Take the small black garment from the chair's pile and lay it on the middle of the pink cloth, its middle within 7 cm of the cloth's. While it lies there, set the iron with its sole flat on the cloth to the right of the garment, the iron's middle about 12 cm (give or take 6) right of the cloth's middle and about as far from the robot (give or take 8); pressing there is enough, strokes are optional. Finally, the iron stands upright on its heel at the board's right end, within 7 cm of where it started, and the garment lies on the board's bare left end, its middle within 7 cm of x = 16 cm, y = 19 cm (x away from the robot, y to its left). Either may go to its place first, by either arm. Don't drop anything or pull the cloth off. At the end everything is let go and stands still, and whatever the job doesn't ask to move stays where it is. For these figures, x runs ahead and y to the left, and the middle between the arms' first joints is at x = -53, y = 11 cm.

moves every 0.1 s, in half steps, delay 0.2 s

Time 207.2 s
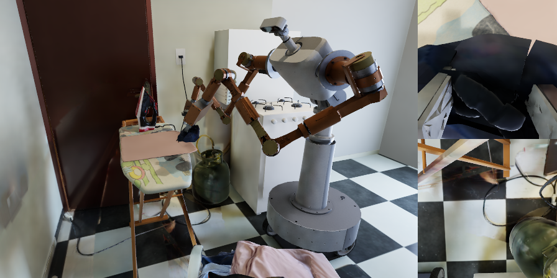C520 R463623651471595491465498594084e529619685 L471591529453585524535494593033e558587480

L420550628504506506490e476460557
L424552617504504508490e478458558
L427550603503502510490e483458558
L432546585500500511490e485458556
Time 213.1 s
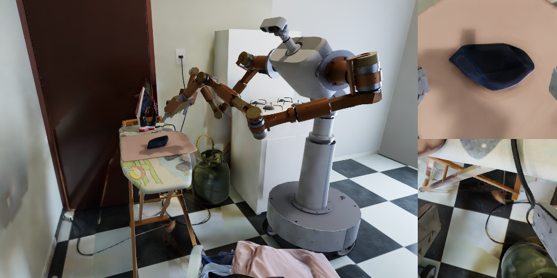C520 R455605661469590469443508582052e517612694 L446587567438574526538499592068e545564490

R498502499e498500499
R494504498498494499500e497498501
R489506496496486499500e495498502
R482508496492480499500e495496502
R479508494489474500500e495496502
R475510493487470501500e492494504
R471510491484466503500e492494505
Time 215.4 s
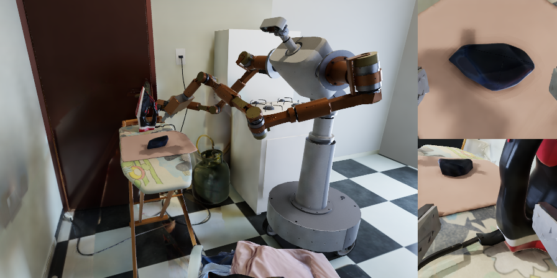C520 R422603660484511402403479513052e510606698 L446587567438574526538499592068e545564490

R482496513488506510500e497496503
R489498507493502506500e497496503
R497500503e497498501
hold
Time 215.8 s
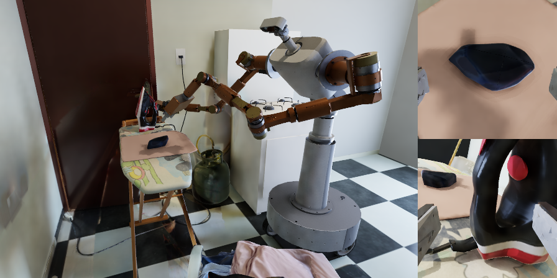C520 R418601663480500402406472519052e509606699 L446587567438574526538499592068e545564490

hold
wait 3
R496500488e503502497
R488500457e507506494
R484500423e511512489
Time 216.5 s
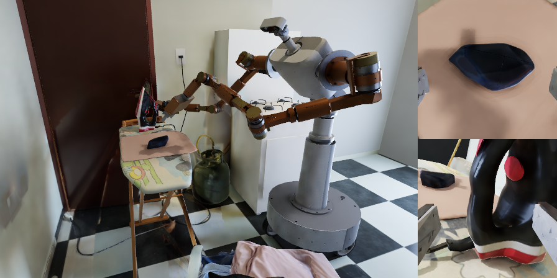C520 R417601662479500402406471520052e509606699 L446587567438574526538499592068e545564490

R484500406e513514488
R491502411e513512488
R497502439e510510491
R501502475e506504496
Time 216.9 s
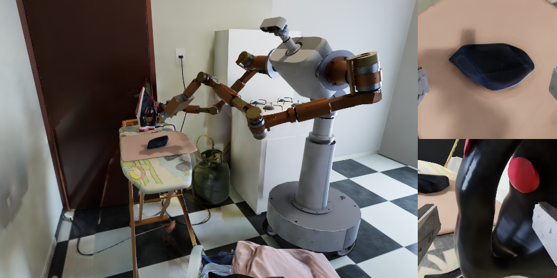C520 R414601646479500402406471520052e510607697 L446587567438574526538499592068e545564490

R500500496
hold
hold
hold
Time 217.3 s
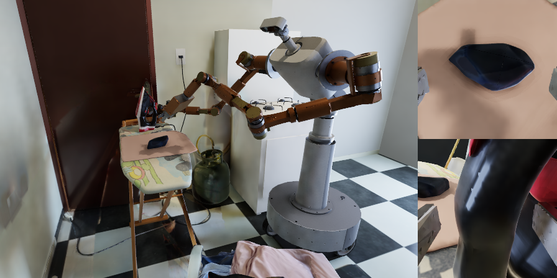C520 R414602642479500402406472520052e513610694 L446587567438574526538499592068e545564490

R515500484e514512486
R544500450e540534455
R567500429e561546433
R557504444e553536445
R527504474e525516473
R507502494
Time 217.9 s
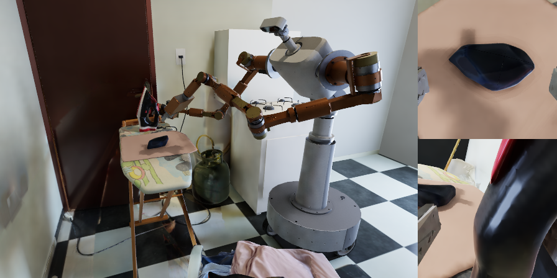C520 R424600631479500402407470521052e519614688 L446587567438574526538499592068e545564490

hold
hold
hold
R500500500500500500460
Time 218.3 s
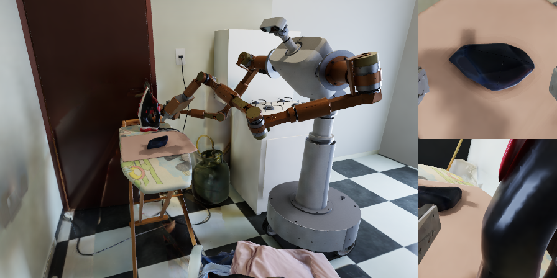C520 R424600631479500402407470521052e521615685 L446587567438574526538499592068e545564490

R500500500501500498460
R503502499501500498467
R503502499500500500472
R500502500500500500472
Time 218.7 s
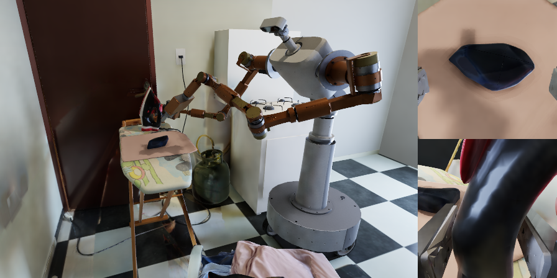C520 R424599631478499402407471521029e521615685 L446587567438574526538499592068e545564490

R500502500500500500472
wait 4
R498494499499500497490e497498503
R494472500498500493490e491494512
R489444500499500487490e483488523
